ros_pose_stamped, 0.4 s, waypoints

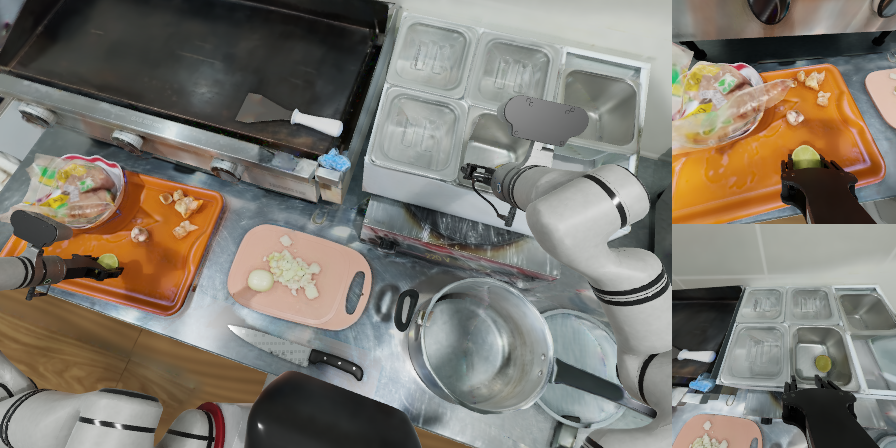R 529 -127 327, 57 10 -82, 12 -99 -5, 39. L 188 594 67, 33 -4 -94, -13 -99 0, 49. Camera 146 20 901, 34 11 -93, 31 -95 0
right_pose: {position: {x: 0.5288, y: -0.1266, z: 0.3267}, orientation: {x: -0.952, y: -0.049, z: -0.299, w: 0.040}}
right_gripper: {position: 0.0393}
left_pose: {position: {x: 0.1875, y: 0.5941, z: 0.0672}, orientation: {x: 0.983, y: -0.067, z: 0.170, w: 0.010}}
left_gripper: {position: 0.0495}

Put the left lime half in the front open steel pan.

right_pose: {position: {x: 0.5203, y: -0.1150, z: 0.3278}, orientation: {x: -0.953, y: -0.065, z: -0.290, w: 0.065}}
right_gripper: {position: 0.0401}
left_pose: {position: {x: 0.1943, y: 0.5813, z: 0.0929}, orientation: {x: 0.973, y: -0.106, z: 0.203, w: 0.022}}
left_gripper: {position: 0.0437}
